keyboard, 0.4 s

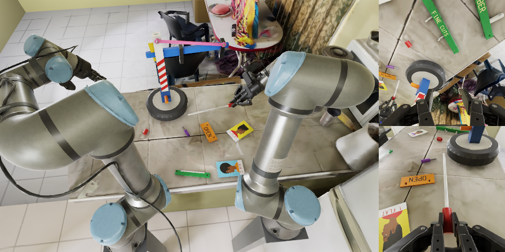R 203 878 729, -69 70 -17, -23 0 97, 18. L -386 696 713, 42 86 30, -69 9 72, 55. Camera 945, -2 83 56, 100 3 0

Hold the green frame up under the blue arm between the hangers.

R> x18 L> a67 f77 s20 k5 q13 j6 x1
